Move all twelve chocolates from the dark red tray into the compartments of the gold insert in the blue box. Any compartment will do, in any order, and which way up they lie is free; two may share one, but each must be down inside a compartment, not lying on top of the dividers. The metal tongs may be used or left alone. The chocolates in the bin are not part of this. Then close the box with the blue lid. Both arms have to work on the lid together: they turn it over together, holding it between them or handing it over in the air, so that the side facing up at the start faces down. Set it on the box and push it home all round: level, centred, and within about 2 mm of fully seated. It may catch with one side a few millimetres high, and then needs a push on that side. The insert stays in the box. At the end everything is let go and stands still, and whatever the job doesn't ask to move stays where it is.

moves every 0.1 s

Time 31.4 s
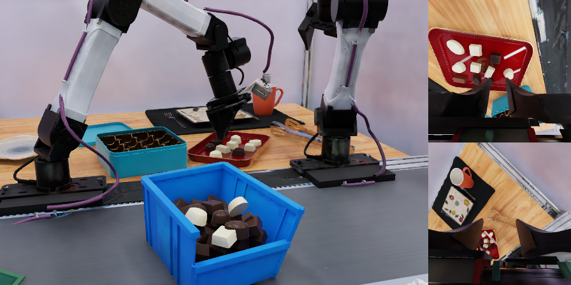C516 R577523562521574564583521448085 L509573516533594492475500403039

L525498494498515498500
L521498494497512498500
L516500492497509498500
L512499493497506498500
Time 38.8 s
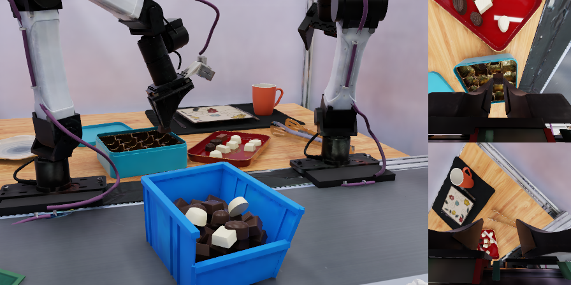C516 R577523562521574564583521448085 L474563504534594508532496405025

L481502501503487501490
L488501504504491500490
L491503505504493500490
L491506504504495500490
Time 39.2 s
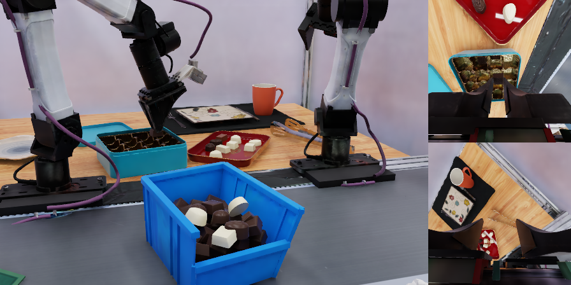C516 R577523562521574564583521448085 L469564503533594510540496408025

L491505503504496500490
L493504504505497499490
L493503505505497499490
L494503505505498499490
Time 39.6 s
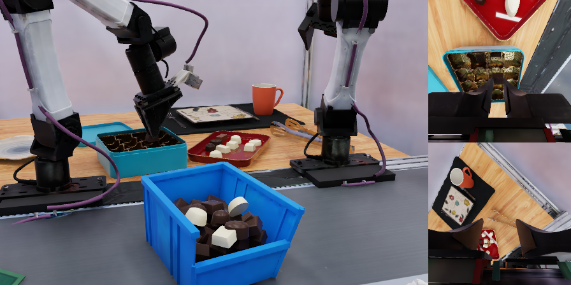C516 R577523562521574564583521448085 L466567502532594511541496409025

L496501505504498500490
L498498505504499500490
L499497506504499500490
L499497506504499500490
L499497505504499500490
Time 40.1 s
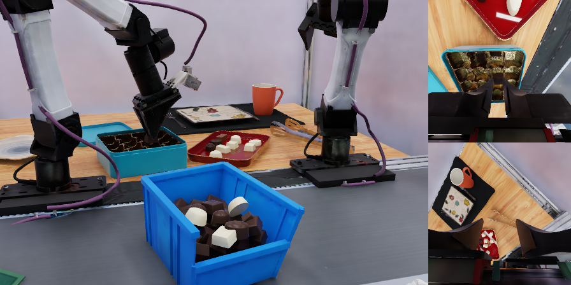C516 R577523562521574564583521448085 L466568502532594511542496409025

L499497505504499500490
L498498504503499500490
L498499502
hold
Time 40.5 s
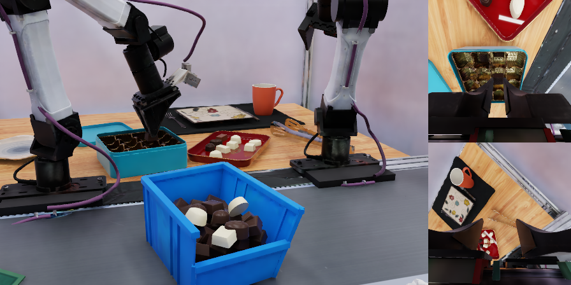C516 R577523562521574564583521448085 L465567504533593515543499410025

hold
hold
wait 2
L501509499
L501517499
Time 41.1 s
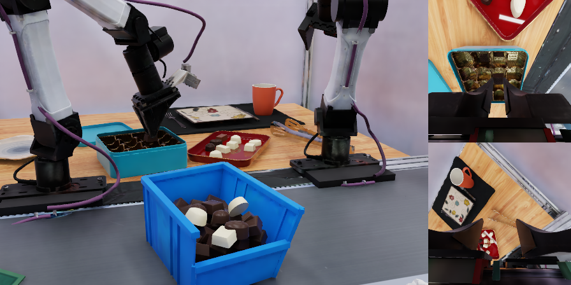C516 R577523562521574564583521448085 L465568503532593515543499410025

L501520499
L502519501
L503512503
L503507503
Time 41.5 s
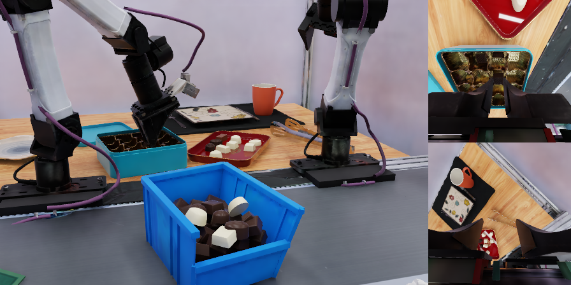C516 R577523562521574564583521448085 L465573503532594514543499410025

L503504503
L502503502
L501503501499499500514
L501503500499499501507
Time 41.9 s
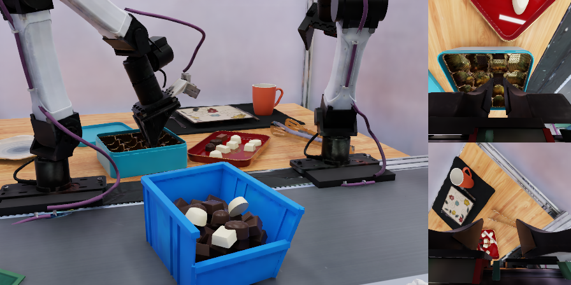C516 R577523562521574564583521448085 L465573503533593515543500410025

L501502499499499500505
hold
hold
hold
hold
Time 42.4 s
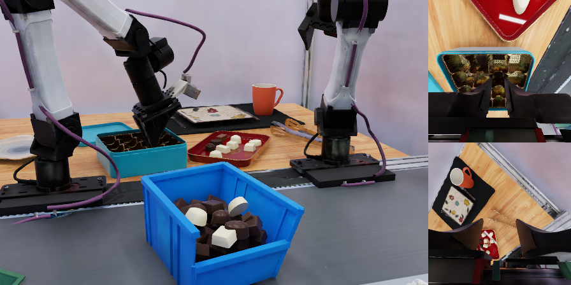C516 R577523562521574564583521448085 L465574504532593515543499410032

L501487499
L502474500
L509463505500496500500
L518454512501491499500
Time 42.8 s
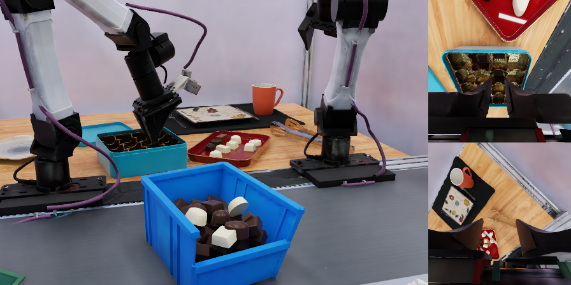C516 R577523562521574564583521448085 L465571504532594514545498411032

L528463517501488500500
L532479517499486501500
L533495517497484503500
L533500519498483503500
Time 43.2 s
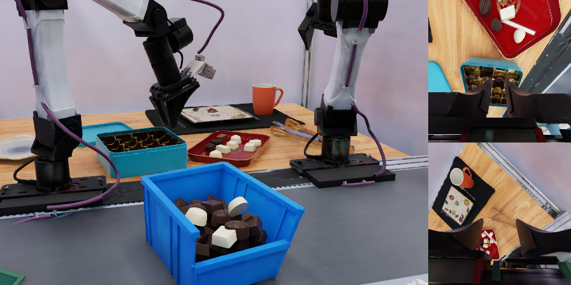C516 R577523562521574564583521448085 L475563510531593519554499416032

L535498522500483501500
L537496525501483500500
L538497526502483499500
L539499527502483499500
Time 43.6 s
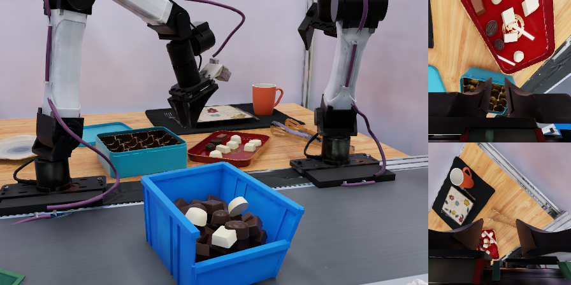C516 R577523562521574564583521448085 L487566517525594522568499426032

L539502526503483499504
L540503526503483499500
L539504526503483499505
L539504527503483499500
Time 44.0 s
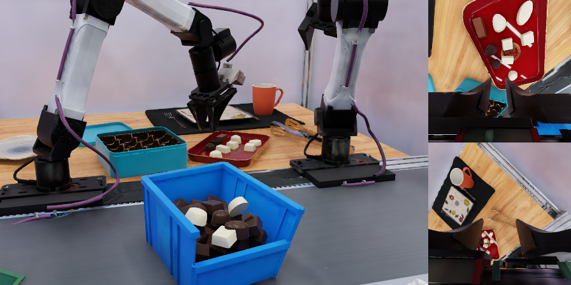C516 R577523562521574564583521448085 L498570523522594525577499436035

L527500519502488499500
L522500515502489500500
L518499512501490501500
L520499513502490500500
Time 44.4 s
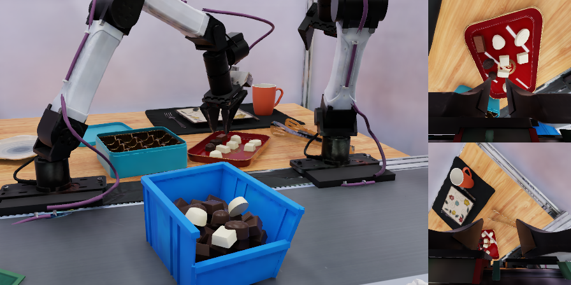C516 R577523562521574564583521448085 L507573530520594529584499446036

L517500510502492501500
L510502505501495502500
L508501505501497501500
L508500506
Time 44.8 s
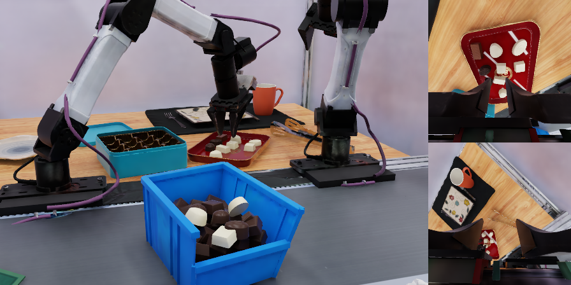C516 R577523562521574564583521448085 L510575531518594529587499450036

L508500505
L509499506
L510499507
L510499507
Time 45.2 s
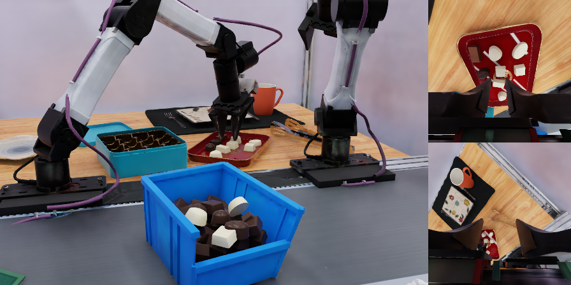C516 R577523562521574564583521448085 L511578532517594529587499451036

L509497505
L507495504503499500500
L507492504503500500500
L507491504503500500500
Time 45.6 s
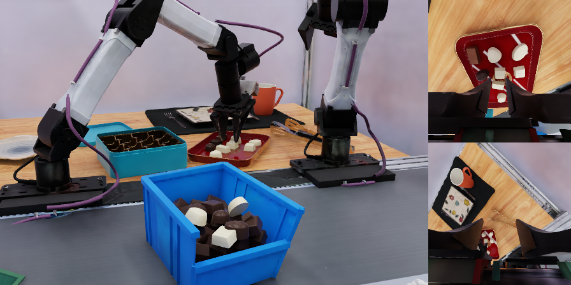C516 R577523562521574564583521448085 L512579533517594529587499451036

L506491504503500500500
L504493503
L502495502
L500497500
